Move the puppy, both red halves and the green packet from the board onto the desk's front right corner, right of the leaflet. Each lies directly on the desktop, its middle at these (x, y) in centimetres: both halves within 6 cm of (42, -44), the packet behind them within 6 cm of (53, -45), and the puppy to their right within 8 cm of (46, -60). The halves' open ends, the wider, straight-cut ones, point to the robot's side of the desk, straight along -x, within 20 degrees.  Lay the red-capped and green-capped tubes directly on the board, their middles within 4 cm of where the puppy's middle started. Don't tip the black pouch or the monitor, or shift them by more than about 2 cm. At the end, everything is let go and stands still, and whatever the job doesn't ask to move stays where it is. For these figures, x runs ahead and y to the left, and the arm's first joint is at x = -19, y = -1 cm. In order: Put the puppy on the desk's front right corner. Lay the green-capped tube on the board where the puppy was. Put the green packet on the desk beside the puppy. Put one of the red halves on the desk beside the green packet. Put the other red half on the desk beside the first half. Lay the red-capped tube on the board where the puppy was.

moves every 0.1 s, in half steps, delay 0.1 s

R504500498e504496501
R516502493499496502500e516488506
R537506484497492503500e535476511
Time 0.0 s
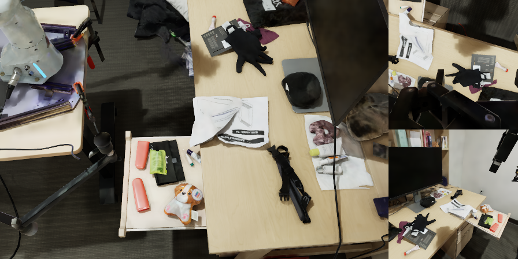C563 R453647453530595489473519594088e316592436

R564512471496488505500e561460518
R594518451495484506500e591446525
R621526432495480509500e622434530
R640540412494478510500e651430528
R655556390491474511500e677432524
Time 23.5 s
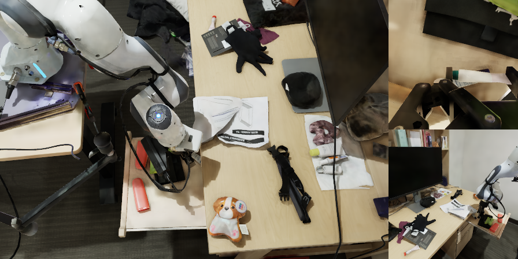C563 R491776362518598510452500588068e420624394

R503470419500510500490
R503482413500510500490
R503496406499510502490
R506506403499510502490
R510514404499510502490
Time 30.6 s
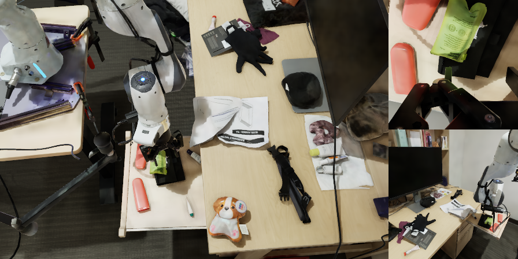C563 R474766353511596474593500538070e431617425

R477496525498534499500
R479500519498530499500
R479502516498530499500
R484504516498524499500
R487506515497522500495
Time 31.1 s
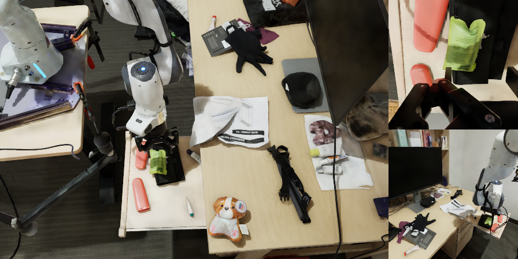C563 R469765358506595471598500518070e433617435

R488506514497520500495
R490506512498520499500
R490506512498520499500
R492506509498516499500
R498504506500510500500
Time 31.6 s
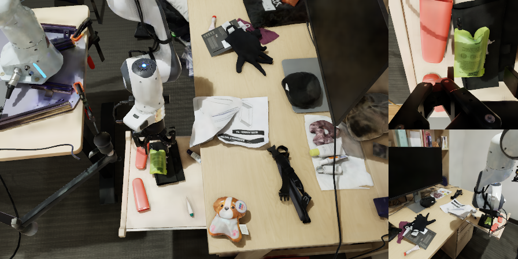C563 R466766360502595469600500505065e434619440

R502502504
R504500501
R507500501
R507500501
R507502504
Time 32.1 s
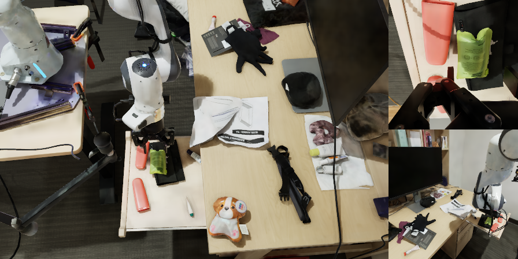C563 R465766360501595470600500502065e434619442

R507502501
R506502500
R505502497
R504502495
R504502495
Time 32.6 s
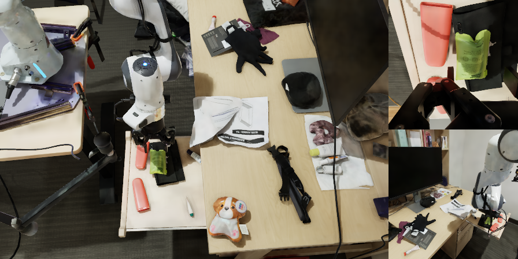C563 R465766361501595469600500502065e434620444

hold
hold
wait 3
R499522492
R500546484
R502566479
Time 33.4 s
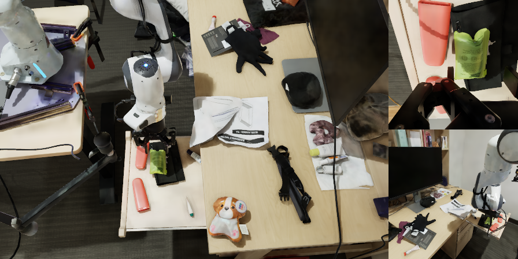C563 R466767360501595469600500502065e435621443

R504576474
R505570473
R507560477494498498500
R509540484494496498500
R509522492494496498500
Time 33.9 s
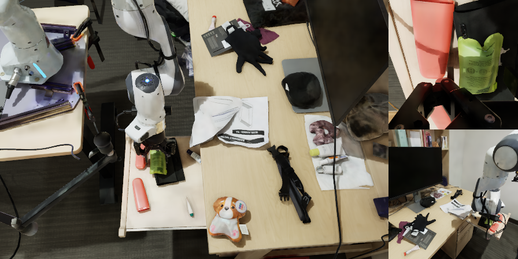C563 R465778357500596471600501501065e438629435

R511508496
R508500499
R507498501
R504498501
hold
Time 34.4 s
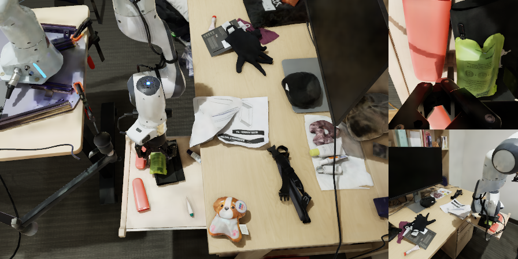C563 R466780356501595469600500502065e439631434

hold
R498500499500500500460
R498500499500500500460
R500498500500500500460
R499500502503500500460
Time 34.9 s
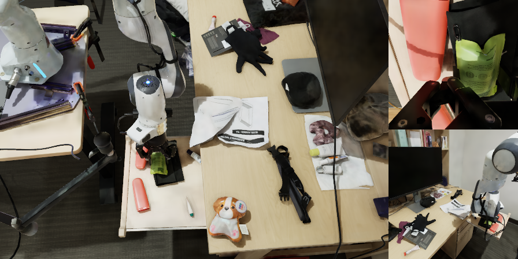C563 R466780356501595468600500503051e439632433

R497500503503500500460
R497500503503500500460
R500498503502500501460
R499498504
R499498504
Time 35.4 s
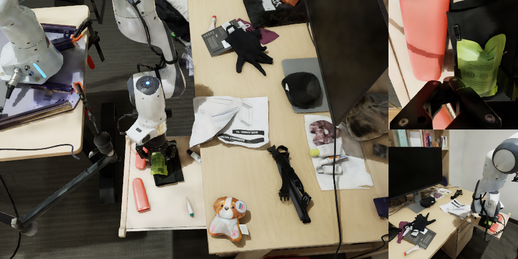C563 R466781356501595469600500503050e439631433

R499498504
R499498504
R499484504
R499470504
R499448504
R499430504
R495426506
R494428508
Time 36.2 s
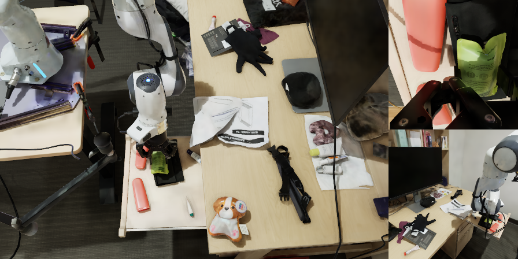C563 R467775355501595469600500504050e438629436

R489450509
R488468508
R489482507
R490488502
R493490502
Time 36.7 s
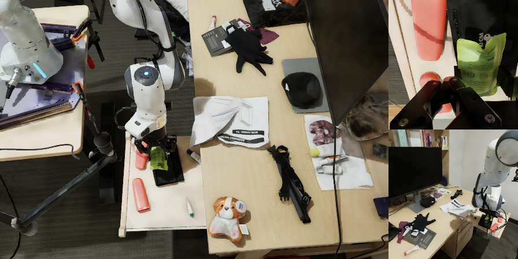C563 R467769356501595469600500504050e436623439

R496490502
R499492502
R500494503
hold
hold
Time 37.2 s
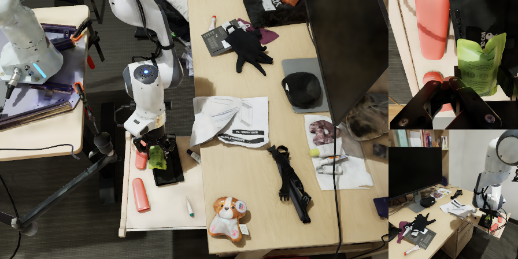C563 R466768356501595469600500503050e436622440

hold
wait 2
R518484494498496499490
R535468493498492499490
R564444489497486497490
R590426487497482497490
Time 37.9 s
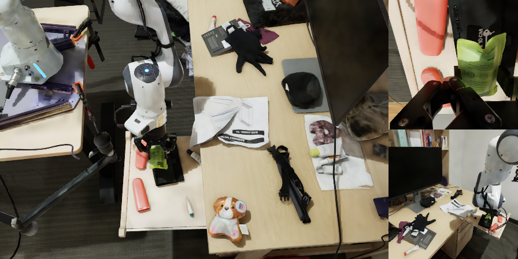C563 R468765355501595468600501505050e435621441

R603428487497480497490
R604438486497480497490
R594452485497482497490
R592464481496482499490
R596472479496480499490
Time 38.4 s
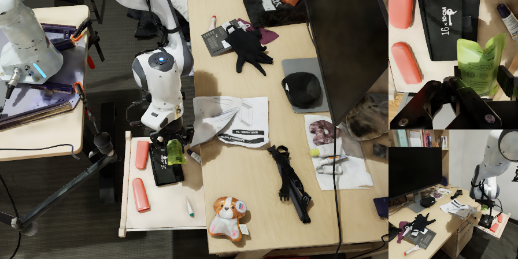C563 R484753354506594468599499517050e433618446

R596478479496480499490
R603486477496480499490
R607496475494480500490
R605506471494480500490
R607518467493480499490
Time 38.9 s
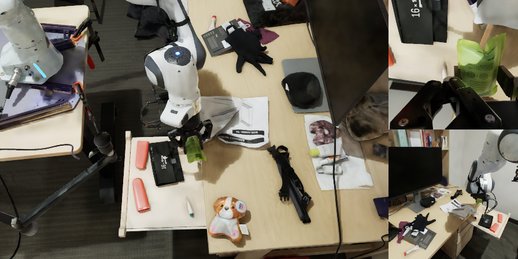C563 R499746353511594468596498528050e434619446

R611526465493478499490
R608532468494478500490
R613542472494478500490
R615548472494476500490
R613550475496476499490
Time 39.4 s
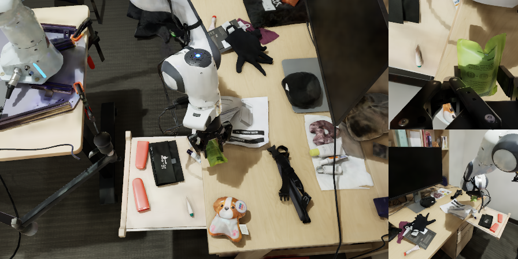C563 R515745349515593466593499537050e437626442

R614554476496476499490
R616556478497476500490
R612556479497476500490
R616558480498476499490
R613560481498478499490
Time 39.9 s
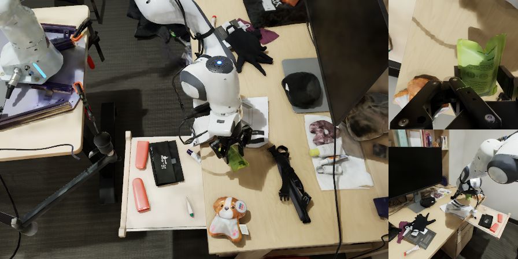C563 R532748346518592466589500546050e441637437

R608560484498478499490
R586556489500482497490
R570564494500484497490
R555570500500484497490
R549570504501484498490
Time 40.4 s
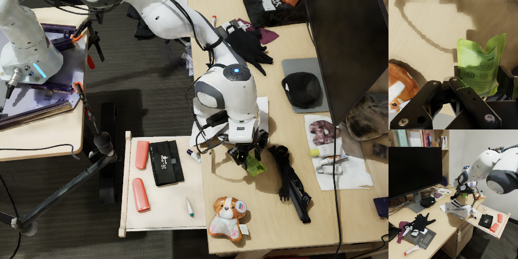C563 R545751342521591466584501554050e443649429

R543568505503486497490
R536562507503486497490
R529558506503488497490
R522556508504490498490
R518556510504492498490
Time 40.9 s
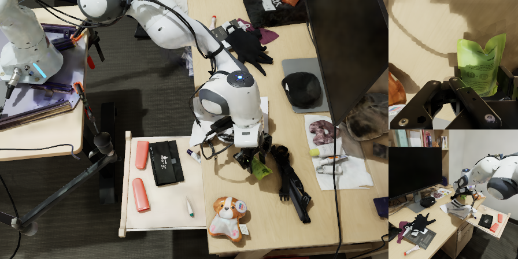C563 R549756341523591466582501558050e443657425

R517558511503492500490
R514554512503492500490
R512550513504494498490
R511544512504494498490
R511540512504494498490
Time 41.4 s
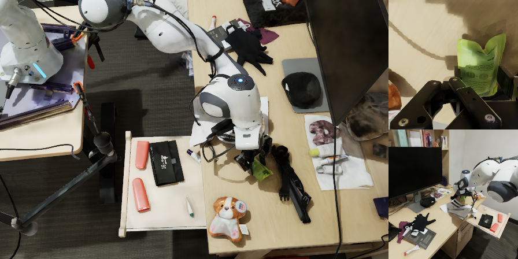C563 R550759341524591466581501559050e442660424

R511538512504494498490
R510538513504496498490
R509534511504496498490
R510520506501496498520
R512506505501496498520
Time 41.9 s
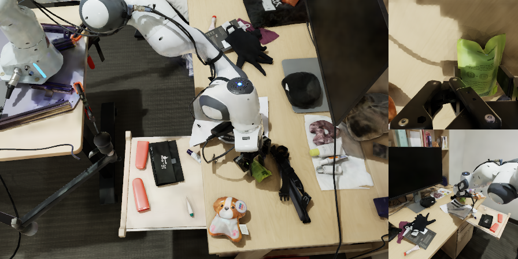C563 R550764342524591467580500559050e442663423

R509496502500496497520
R506494502500498500513
R502496501500500500505
hold
R494500500
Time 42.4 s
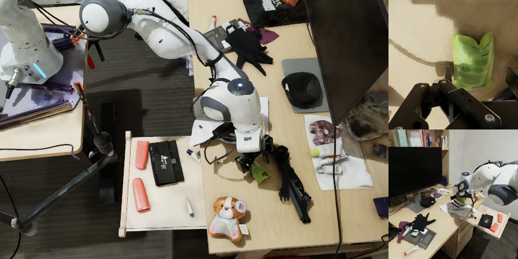C563 R552764343526591468579499561070e442665422

R494502500
R494502500
R494502500
R494502500
R494500500
R494500500
R496500502
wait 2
R499496502
R500496503
R492472506
R482450509
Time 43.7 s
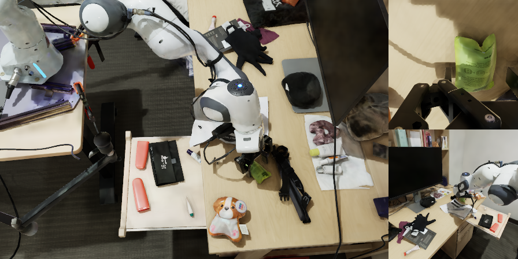C563 R551765343525591468579500561070e442664422

R457440508502504501500
R430438506503506503500
R411444506505508504500
R395458503506510502500
R388468502506510502500
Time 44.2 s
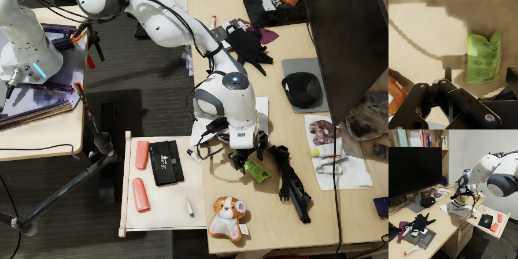C563 R544757342523592468582500558070e443652427

R387474504506510502500
R388478505506508502495
R393478506507508501495
R398478506507508501495
R401478505508508499500
